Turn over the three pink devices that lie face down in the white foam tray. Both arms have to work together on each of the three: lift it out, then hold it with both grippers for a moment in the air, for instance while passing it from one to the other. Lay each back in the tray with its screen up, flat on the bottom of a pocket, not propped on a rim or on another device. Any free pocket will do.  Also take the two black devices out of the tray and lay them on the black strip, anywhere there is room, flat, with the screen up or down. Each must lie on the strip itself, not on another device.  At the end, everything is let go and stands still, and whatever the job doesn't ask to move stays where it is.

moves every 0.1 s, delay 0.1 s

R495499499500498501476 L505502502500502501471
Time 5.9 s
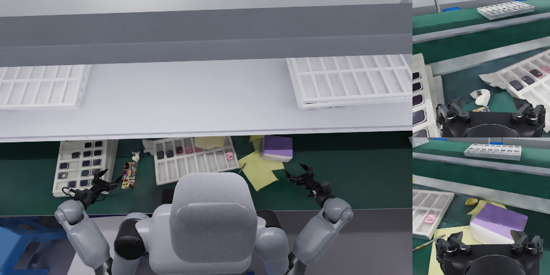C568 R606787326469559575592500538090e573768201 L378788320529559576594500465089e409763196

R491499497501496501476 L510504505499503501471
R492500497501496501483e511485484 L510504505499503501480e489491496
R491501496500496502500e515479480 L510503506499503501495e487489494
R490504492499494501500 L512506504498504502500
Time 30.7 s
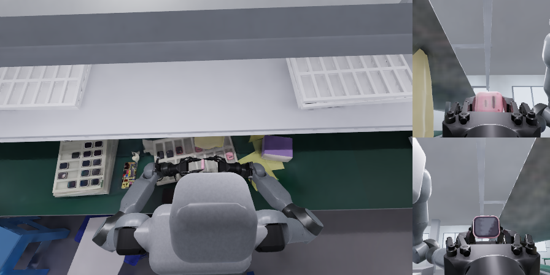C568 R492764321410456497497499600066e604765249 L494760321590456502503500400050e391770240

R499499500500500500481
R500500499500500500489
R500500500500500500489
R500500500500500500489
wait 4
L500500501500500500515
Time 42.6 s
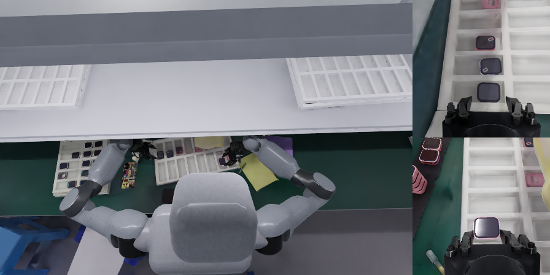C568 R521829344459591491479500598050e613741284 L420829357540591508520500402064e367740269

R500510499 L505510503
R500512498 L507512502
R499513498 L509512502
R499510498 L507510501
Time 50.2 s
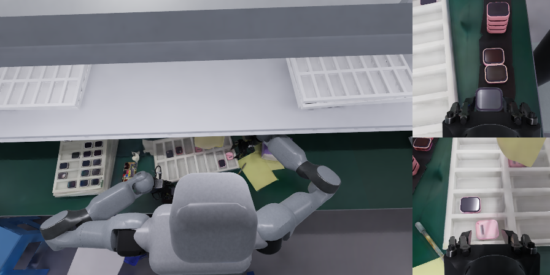C568 R535829356455589490479501598058e615733289 L452829299540591501503500400050e359730245

L501501495
L501502495
L501503495
L500503495500501500490
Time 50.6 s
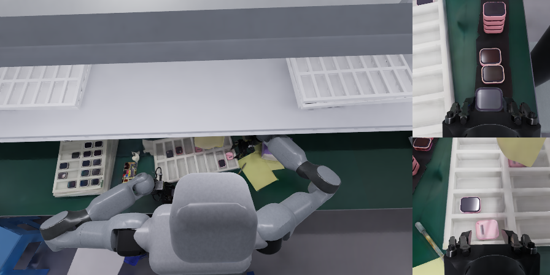C568 R535829356455589490479501598058e615733289 L452830297540591501502500400050e359730245

L500502496
Re502495501 L501502496
Re502495502 L501503496
L501503495
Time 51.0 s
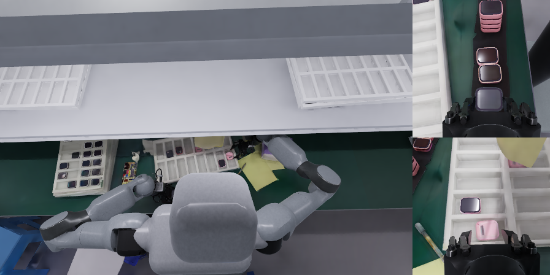C568 R534829356455589489479501598058e615732289 L452831295540592501501500400050e358730245

L500502496500501500490
L500501497
hold
hold
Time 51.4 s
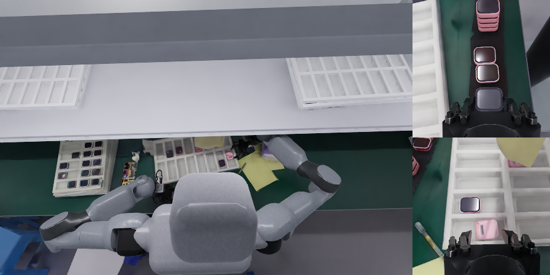C568 R535829356455589490479501598058e616732289 L452832294540592501501500400050e358730244

hold
hold
R496504499500499501500 L500506500
R491507499500498501500 L500512500
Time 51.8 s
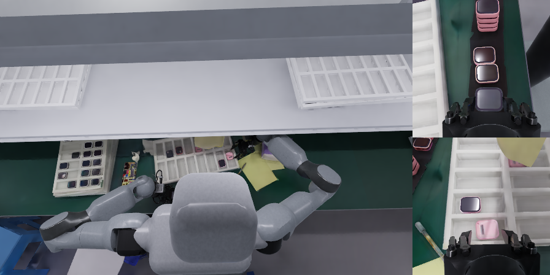C568 R535829356455589490479501598058e615732290 L452832294540592501500500400050e359730244

R489511497 L501513500
R489513497500498500500 L500512500
R490514496 L500511500
R491512497500498500500 L500510500
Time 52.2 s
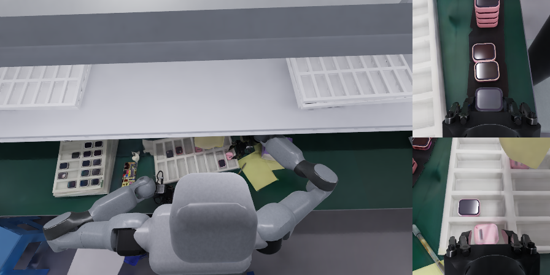C568 R531832356454588489477500597058e614734291 L452836294540592500500500400050e360733244

R494513497 L501507500
R496515498 L500506500
R498512497 L500504500
R499508497 L500502500
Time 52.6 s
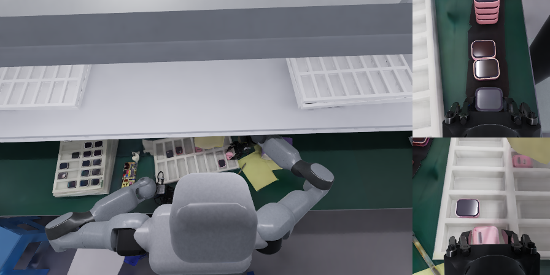C568 R529837356455588489476500597058e612736292 L452839294540592500500500400050e360734244

R499505498
R499504498499500499480 L501501501500500500514
R499503498499500499480 L501501501500500500509
R499502498500500500486 L500500501500500500506
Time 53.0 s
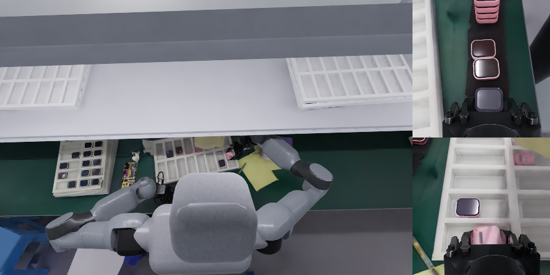C568 R529838355455588488476500597051e611736292 L453840294540592500500500400055e360734244

R500501499500500500489
R500501499500500500489
R499501499500500500489
R500497499 L499495500
R500492499 L498490500
R500487499 L498486500
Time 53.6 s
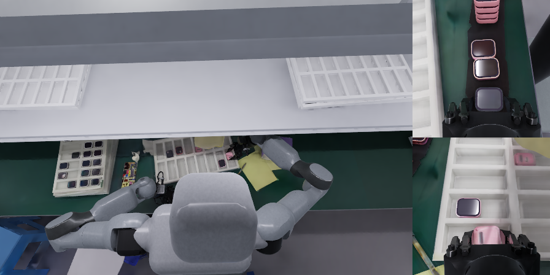C568 R529838355455589488476500597050e611736292 L452839294540592500500500400059e360734244

R500483501 L498485501
R500482503 L498485501
R500482502 L498485501
R500487502 L498489500
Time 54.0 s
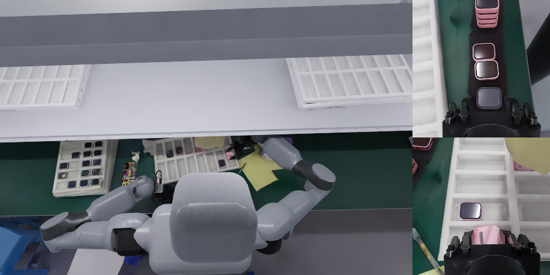C568 R529833354455589488476501597050e613734292 L451833294540592500500500400059e358730244

R499487501 L500489501500500498500
R498484499500500502490 L501487501500500497500e497493496
R498481499500500503490 L500486502500500497500e497492496
R499483499 L501486501499500497500
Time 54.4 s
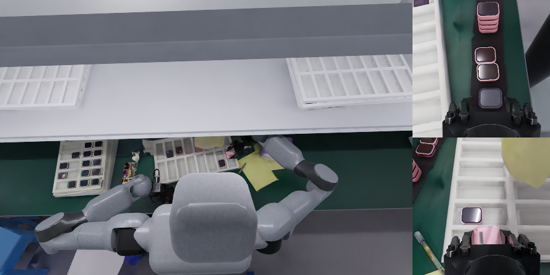C568 R528828354454588488476501597050e614733291 L451828295543590500500500400059e357726243

R499486500500500502490 L500490502
R496487497500500504490 L503491503500500496508
R495487495500501506490 L505489504500500493508
R494488492499501507490 L503490506500499493505
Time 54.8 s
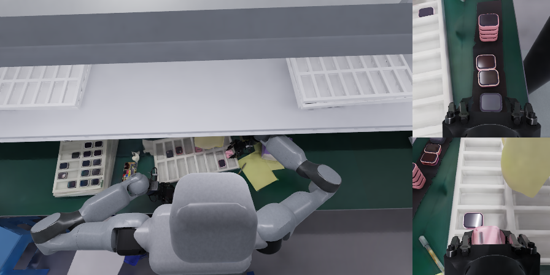C568 R527822353450586488476500597050e616731289 L452823296548588500500500400063e356723243

R496489491499501507490 L503491506500499493500
R496489492499501506490 L504491505500500493500
R495489491499501507490 L504491505500500493500
R493489491500501508490 L504491505500499493500
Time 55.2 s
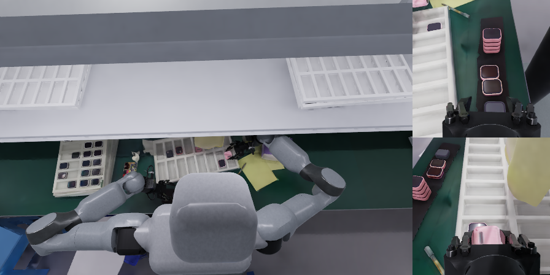C568 R524818350442580487477499597050e618730286 L454819298557582500500500400066e355719243

R495490491499501507490 L503492506500499493500
R495490490499501507490 L504492505500500493500
R494489491499501507490 L504492506500500493500
R497493492499501505490 L502495503499500495500
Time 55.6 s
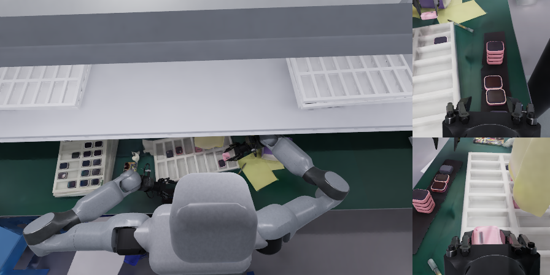C568 R522814346433573487479498598050e620730282 L456815300566575501500501400066e354717242

R496493493500501505490 L502495504499499495500
R494491492499501507490 L504492505500499494500
R494490490499501508490 L504491505500500493500
R495490491499501507490 L504491505500500493500
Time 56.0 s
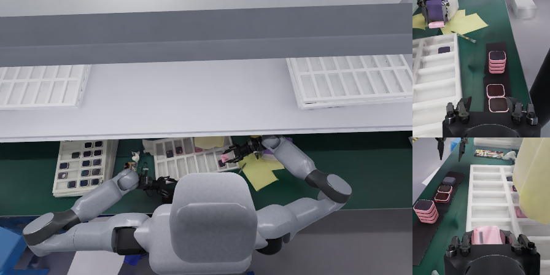C568 R519810343427567487480497598050e622729279 L458811302573569501501500400066e354717242

R495490490499501507490 L504492506500499493500
R495492494500501505490 L504495504499500495500
R496493493499501505490 L504495503499500495500
R493489493499501507490 L505491506500499493500
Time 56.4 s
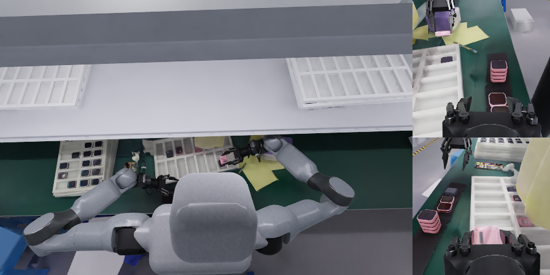C568 R518808340422561487482497598050e623728276 L459809303578563500500500400066e355717242

R494489492499501507490 L505491506500499492500
R494489491499501508490 L505491505500500492500
R494489492499501508490 L505491506499500493500
R496494494499500505490 L503494505499499495500
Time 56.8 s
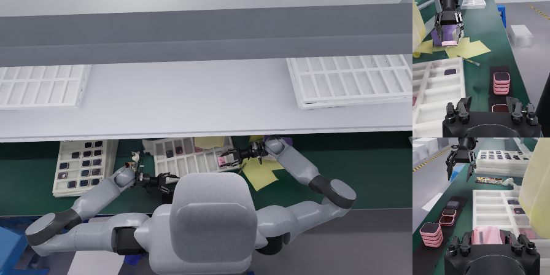C568 R514802337415550487483496599050e624728274 L462804306585553501501500400066e355719242

R495492495500500505490 L503494505500499495500
R493488495500501507490 L505492505500500493500
R493488494499501507490 L506491506500500492500e504514497
R493488494499501507490 L505491507500499492500
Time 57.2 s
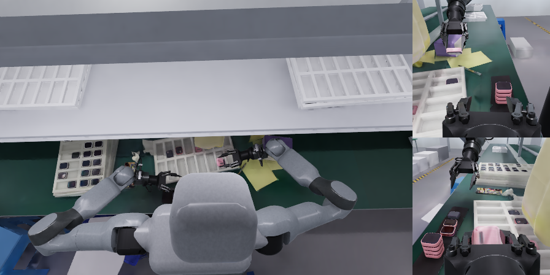C568 R512799334410543488484496599050e625728272 L464801308589545501501500400066e356722242

R492488494499501508490 L505491506500499492500
R495492496499501505490 L503495504500500495500
R495492497499501505490 L503494504500500495500
R493488496499501507490 L505490506500500493500
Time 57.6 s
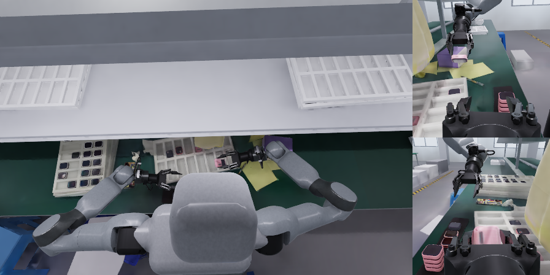C568 R509795332407534488486496599050e625729271 L465798309593536501501501400066e357727241

R492488495499501507490 L505490507500499493500
R492487495499501508490 L505491507500499493500
R491486495499501508490 L505491506499500492500
R494492496499500505490 L504494505499500494500
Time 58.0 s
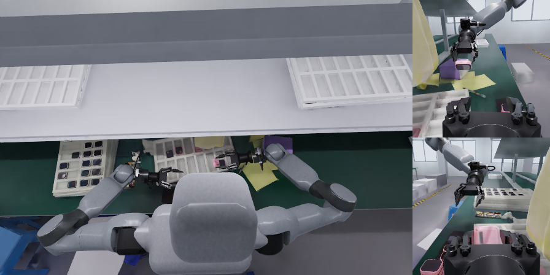C568 R507790331404525489488496599050e625729270 L467794311596528501501501400066e358730242

R493491496500500505490 L503494505500499495500
R492488496500501507490 L505491505500499493500
R491487495499501508490 L506490505500500492500
R491487494499501508490 L505491506500500493500
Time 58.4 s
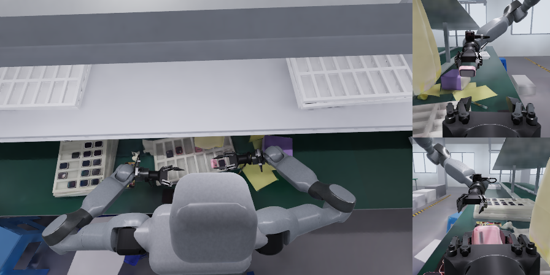C568 R504786329402516490490496599050e625731269 L469790313599517501501500400066e361735242

R491487494499500508490 L505491507500500493500
R494491496499500506490 L504494505500500495500e507513498
R494491496500501506490 L504494505500499494500e507513498
R493489496499501507490 L504492505499499493500
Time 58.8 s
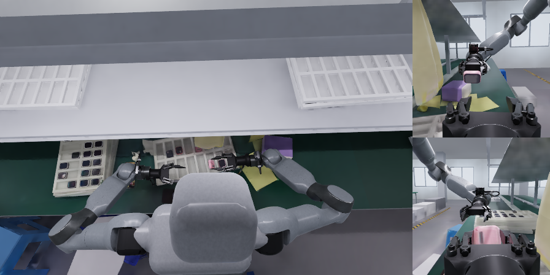C568 R501782327401506491491496600050e624733269 L471786316600508501501501400066e363740242

R491487495499501507490e496511494 L505491505499500493500
R491487494499500508490e496513493 L505490506500500492500
R491487493499500508490 L505490506500500492500
R494492497499501505490 L504495504500500495500
